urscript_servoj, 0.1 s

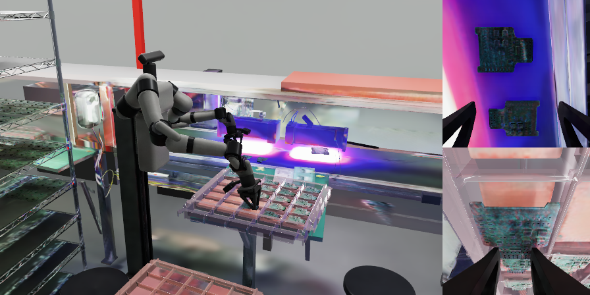R joints -43 34 -36 -73 -86 -58 -41, 558 -235 78, 30 -3 -95, 9 100 -1, 29. L joints 41 47 49 -142 -17 82 -79, 262 441 51, 26 -4 -96, -15 -99 0, 81. Camera 909 -1596 833, -32 88 -34, 94 34 0
servoj([-0.7586, 0.5975, -0.6281, -1.2662, -1.5067, -1.0089, -0.7201]) # right
rq_move(174) # right
servoj([0.7232, 0.8275, 0.8612, -2.4827, -0.2935, 1.4270, -1.3721]) # left
rq_move(27) # left

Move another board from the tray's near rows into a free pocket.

servoj([-0.7428, 0.5876, -0.6286, -1.2567, -1.5384, -0.9892, -0.6956]) # right
rq_move(199) # right
rq_move(25) # left
